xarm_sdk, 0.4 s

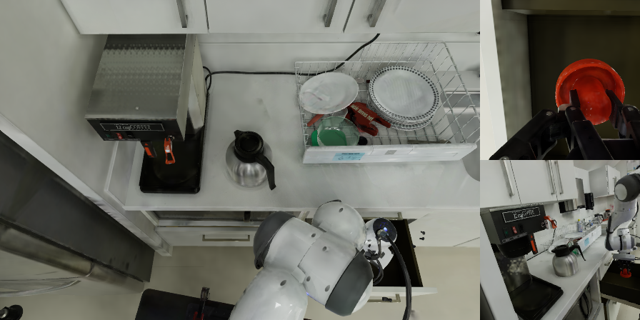R 428 -376 -159, -2 2 -100, 99 15 -1, 32. Camera 168 -31 1023, 45 8 -89, 15 -99 -1
arm.set_servo_cartesian([428.1, -375.8, -159.1, -179.2, -1.0, 98.4])
arm.set_gripper_position(312)

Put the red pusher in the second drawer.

arm.set_servo_cartesian([439.3, -388.0, -289.4, -180.0, 0.1, 98.6])
arm.set_gripper_position(0)
